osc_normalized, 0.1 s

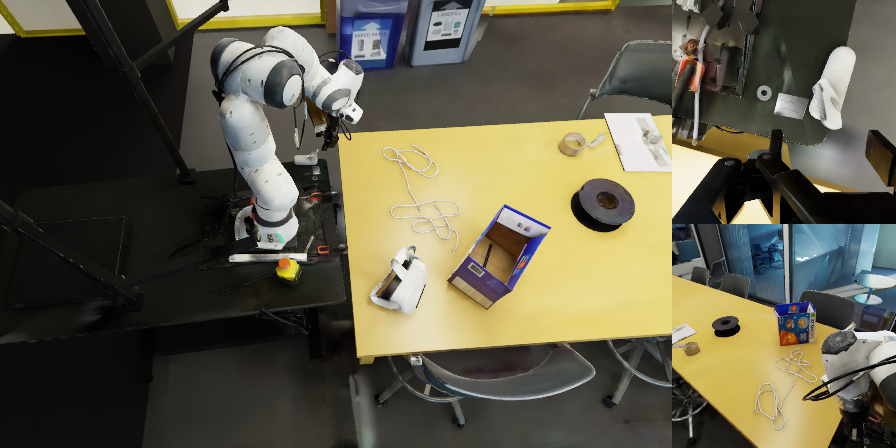R 174 290 176, -33 -8 -94, -25 97 0, 60. Camera 148 -702 1449, 4 45 -89, 100 -8 0

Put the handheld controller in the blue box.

[0.002, -0.002, 0.001, 0.000, -0.002, 0.004, -0.42]
